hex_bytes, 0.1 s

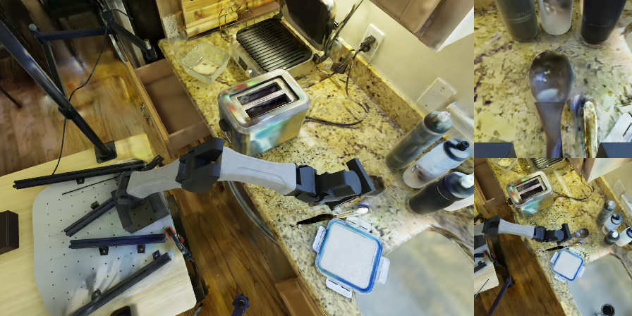R 316 772 268, 75 61 24, 29 3 -96, 20. Camera 826, 0 89 46, 100 0 0

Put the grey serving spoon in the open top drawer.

7FD7FF805800800800FFF
